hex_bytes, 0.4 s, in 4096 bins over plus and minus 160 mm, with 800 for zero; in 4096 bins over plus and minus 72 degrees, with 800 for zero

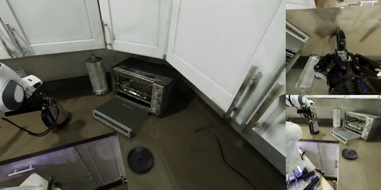R -565 521 556, -9 92 39, -96 2 -28, 36. Camera 726, 0 61 79, 100 0 0

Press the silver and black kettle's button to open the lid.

8377FE8A77F97FF7F9FFD
